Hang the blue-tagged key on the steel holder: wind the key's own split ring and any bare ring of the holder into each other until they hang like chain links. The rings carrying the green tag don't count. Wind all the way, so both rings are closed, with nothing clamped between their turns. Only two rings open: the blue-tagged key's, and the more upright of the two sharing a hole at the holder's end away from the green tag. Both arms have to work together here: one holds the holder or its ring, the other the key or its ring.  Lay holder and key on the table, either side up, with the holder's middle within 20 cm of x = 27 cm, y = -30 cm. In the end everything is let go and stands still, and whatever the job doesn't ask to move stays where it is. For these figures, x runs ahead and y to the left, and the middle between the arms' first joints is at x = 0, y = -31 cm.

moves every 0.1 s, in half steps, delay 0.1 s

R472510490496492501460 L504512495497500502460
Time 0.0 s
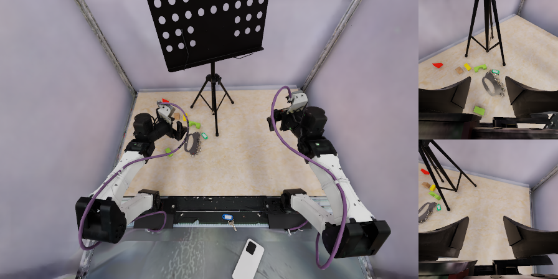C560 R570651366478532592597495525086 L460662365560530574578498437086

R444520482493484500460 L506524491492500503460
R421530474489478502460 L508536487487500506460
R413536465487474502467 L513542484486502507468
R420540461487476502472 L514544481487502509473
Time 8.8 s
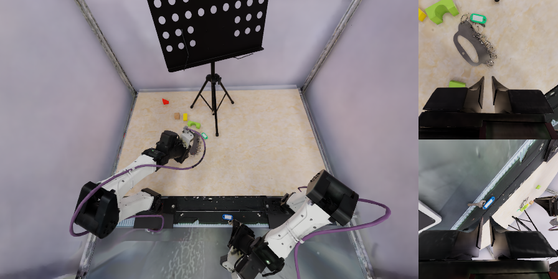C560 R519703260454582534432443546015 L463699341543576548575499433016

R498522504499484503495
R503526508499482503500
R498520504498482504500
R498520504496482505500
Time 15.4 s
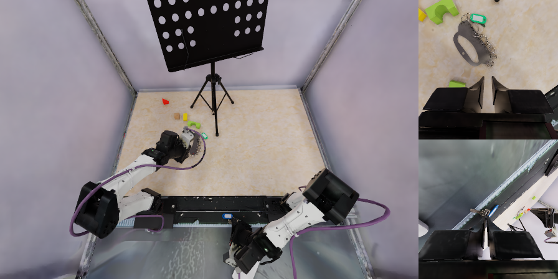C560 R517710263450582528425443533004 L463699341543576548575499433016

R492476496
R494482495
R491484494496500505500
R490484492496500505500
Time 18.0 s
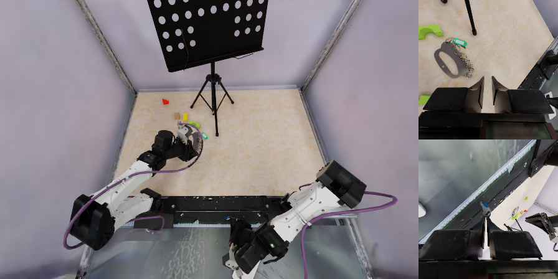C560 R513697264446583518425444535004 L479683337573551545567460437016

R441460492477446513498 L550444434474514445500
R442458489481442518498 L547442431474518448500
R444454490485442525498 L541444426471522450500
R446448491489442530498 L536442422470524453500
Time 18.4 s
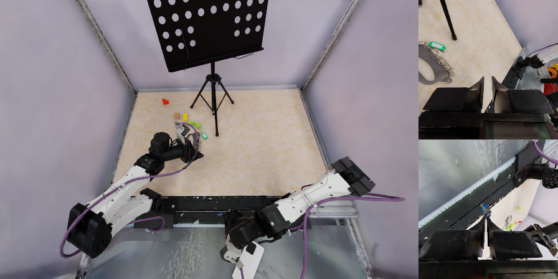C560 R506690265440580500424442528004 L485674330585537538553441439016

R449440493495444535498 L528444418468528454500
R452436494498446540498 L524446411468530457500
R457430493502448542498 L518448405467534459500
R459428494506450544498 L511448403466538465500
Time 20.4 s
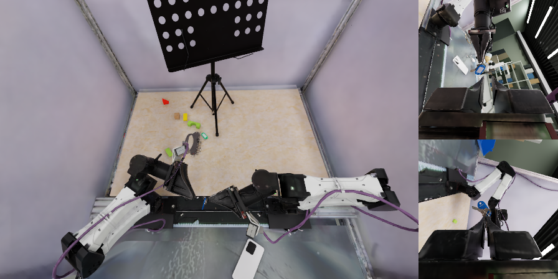C560 R495648273412528462481405473004 L482645278592495461482407469016

R494502495501494504498 L526520514490490507500
R494502495 L526518516492488506500
R495502496 L528516512493490505500
L528512510495490503500
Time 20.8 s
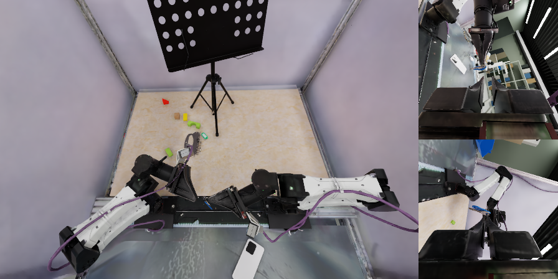C560 R495648273412526460484405472004 L485646277591495460483405473016

L530512511496490505500
L523510513498490504500
L517508515498490504500
L511508517499490503500
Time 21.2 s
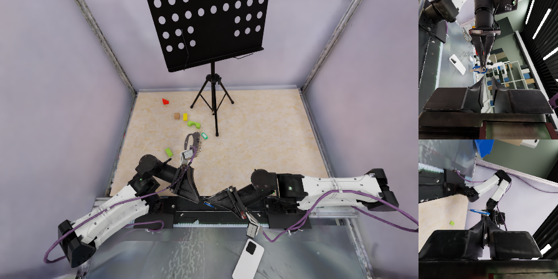C560 R494648273412526460485405472004 L487647277592495460483405474016

L509508513499490503500
L508508512499492503500
L508506512499492503500
L506504508
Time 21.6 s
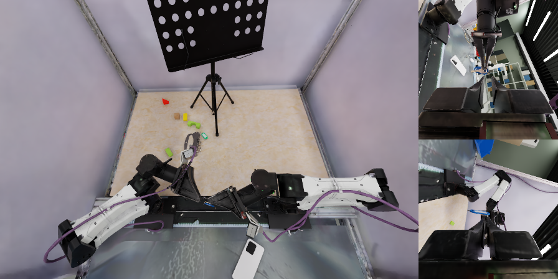C560 R494648273412526460485405472004 L488647277592495462485405474016

L505502507
L502502503
hold
hold
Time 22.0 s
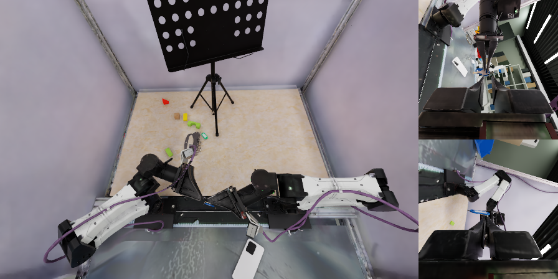C560 R494648273412526460485405472003 L488647278593496464486405473016

hold
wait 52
L504502499
L508502497
L511504498
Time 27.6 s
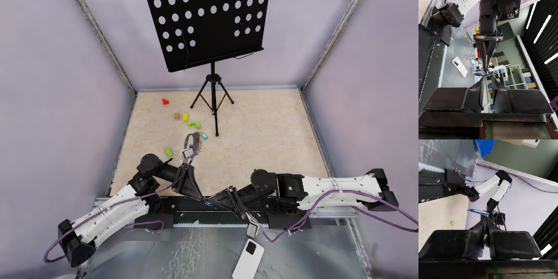C560 R494649273412526460484405472003 L489648278593496464486405474016

L513504501
L513502505
L513500505502494499500
L513500505503494498500
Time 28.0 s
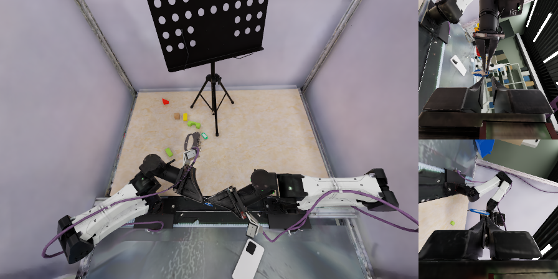C560 R494649273412526460484405472003 L490648277592497462486404475016

L513500505503494498500
L512498507503494498500
L510498508505494497500
L506498508505494497500
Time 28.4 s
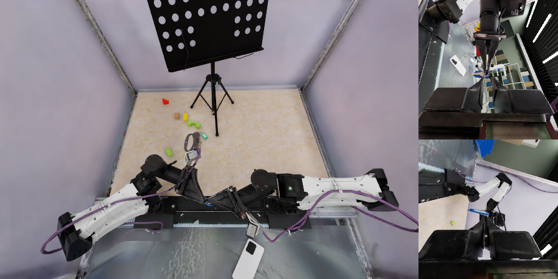C560 R494649273412526460484405472003 L491648276592497462487404476016

L506496508505494497500
L505498507505496497500
L505496507505496497500
L503498505505496497500
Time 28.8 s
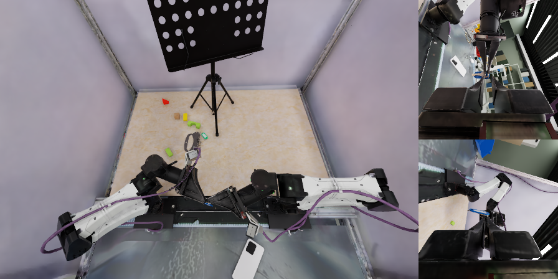C560 R494649273412526460484405472003 L491648277593497463487404476016

L503498505505496497500
hold
hold
hold
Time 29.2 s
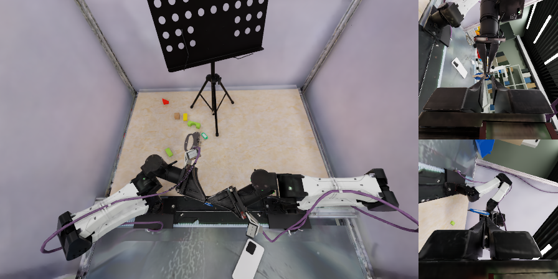C560 R494649273412526460484405472003 L492648278593496464486405474016

hold
hold
L499500498498502501495
L499500498498502501495
L499500498498502501492
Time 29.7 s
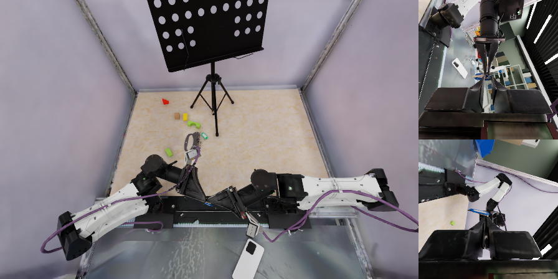C560 R494649273412526460484405472003 L492648278593496464486405473012

L499500498500502500494
L499500498500502500495
L499500498498502501495
hold
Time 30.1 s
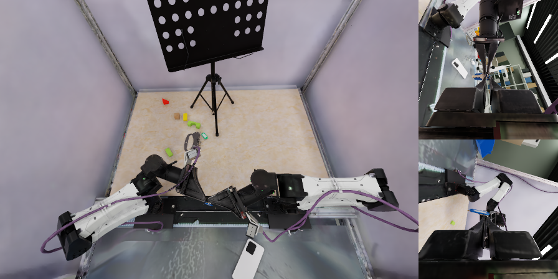C560 R495649273412527460484405472003 L492648278593496464486405473005

hold
L500500500498500501505
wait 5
R500498500503502491498
R500496500508504483498
R500496500512506475498
R499496503514508471498
R501498504516508470498
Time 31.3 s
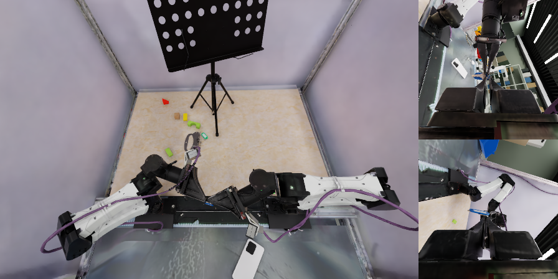C560 R494648273414533462478407470003 L492648277593496464485405473004

R502498506517510469498
R502500506519510468498
R502498506519510468498
R503500508515508475498 L499504503
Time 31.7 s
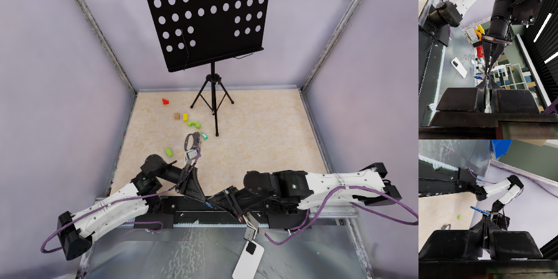C560 R494648272419548467464414465003 L492648277593496463485405473003

R503500508510506486498 L499504503
R503500508507504493498 L501504504498498501505
R503500508505502497498 L502504503
R502498506505502497498 L502504503
